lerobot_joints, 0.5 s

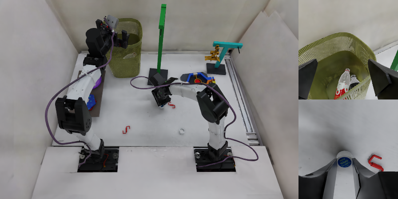R joints 42 115 81 -38 5 16, 307 -36 24, 27 13 -95, 42 -91 0, 28. L joints -9 94 85 14 16 6, 522 185 386, 91 -42 8, -41 -90 -13, 90. Camera -190 44 943, 50 -1 -87, -1 -100 0
{"right_j1.pos": 41.6, "right_j2.pos": 114.9, "right_j3.pos": 80.9, "right_j4.pos": -38.2, "right_j5.pos": 5.2, "right_j6.pos": 16.1, "right_grip.pos": 32, "left_j1.pos": -8.7, "left_j2.pos": 93.9, "left_j3.pos": 85.1, "left_j4.pos": 14.5, "left_j5.pos": 16.4, "left_j6.pos": 6.3, "left_grip.pos": 100}

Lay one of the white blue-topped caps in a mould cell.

{"right_j1.pos": 39.7, "right_j2.pos": 112.3, "right_j3.pos": 86.0, "right_j4.pos": -46.0, "right_j5.pos": 4.2, "right_j6.pos": 12.5, "right_grip.pos": 20, "left_j1.pos": -8.7, "left_j2.pos": 93.9, "left_j3.pos": 85.1, "left_j4.pos": 14.5, "left_j5.pos": 16.4, "left_j6.pos": 6.3, "left_grip.pos": 100}
